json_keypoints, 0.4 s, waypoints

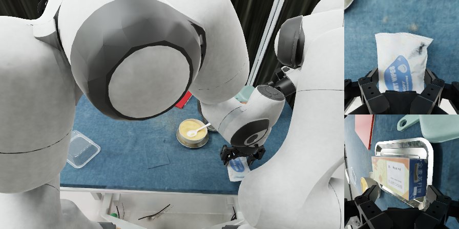R 557 -393 90, -7 74 -67, 4 -67 -75, 85. L 261 -244 55, 0 0 -100, 4 -100 0, 75. Camera -129 4 686, 71 -1 -71, 1 -100 2
{"right": {"points": [565.5, -482.0, 170.0, 555.0, -358.1, 129.0, 559.2, -427.7, 51.0]}, "left": {"points": [261.0, -244.4, 175.1, 262.9, -292.0, 55.1, 258.6, -196.9, 55.0]}}

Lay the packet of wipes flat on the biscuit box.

{"right": {"points": [566.0, -492.9, 188.5, 554.9, -369.0, 147.4, 559.1, -439.0, 69.3]}, "left": {"points": [260.9, -244.1, 175.5, 262.0, -271.8, 55.5, 259.5, -216.6, 55.5]}}
